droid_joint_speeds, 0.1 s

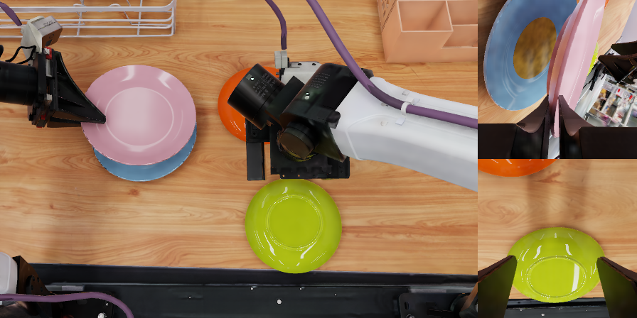R joints 53 100 69 -49 13 51, 208 -57 64, 28 -2 -96, 1 -100 2, 84. L joints 15 108 64 -53 55 9, 290 244 82, 14 -80 -58, 10 -57 82, 4. Camera -8 14 698, 35 2 -94, 1 -100 -1

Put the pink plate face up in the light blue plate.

[0.12, -0.12, -0.16, -0.12, -0.20, 0.18, 0.00, 0.00, 0.04, -0.12, 0.19, 0.00, -0.01, 1.00]
